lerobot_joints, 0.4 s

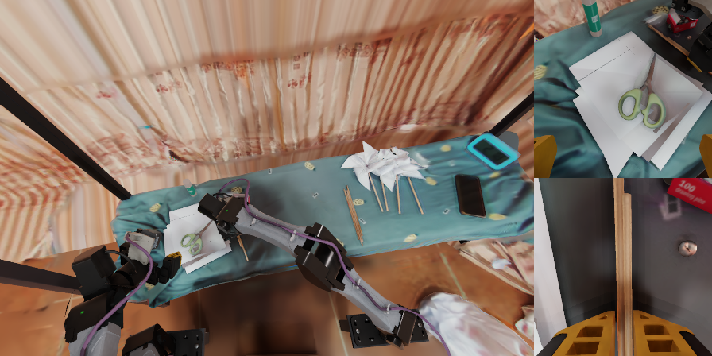R joints 54 148 128 -60 7 35, 328 116 10, 21 7 -98, 32 -95 0, 7. L joints 20 45 30 -36 31 32, 238 306 145, 69 -30 -66, -40 -92 0, 92. Camera 46 20 835, 50 -3 -87, -8 -100 -1
{"right_j1.pos": 54.3, "right_j2.pos": 148.0, "right_j3.pos": 128.3, "right_j4.pos": -60.0, "right_j5.pos": 7.2, "right_j6.pos": 35.2, "right_grip.pos": 8, "left_j1.pos": 20.1, "left_j2.pos": 45.1, "left_j3.pos": 30.1, "left_j4.pos": -35.6, "left_j5.pos": 30.8, "left_j6.pos": 32.2, "left_grip.pos": 99}

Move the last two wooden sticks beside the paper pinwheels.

{"right_j1.pos": 57.5, "right_j2.pos": 136.3, "right_j3.pos": 122.6, "right_j4.pos": -66.7, "right_j5.pos": 7.6, "right_j6.pos": 38.1, "right_grip.pos": 0, "left_j1.pos": 20.1, "left_j2.pos": 45.1, "left_j3.pos": 30.1, "left_j4.pos": -35.6, "left_j5.pos": 30.8, "left_j6.pos": 32.2, "left_grip.pos": 100}
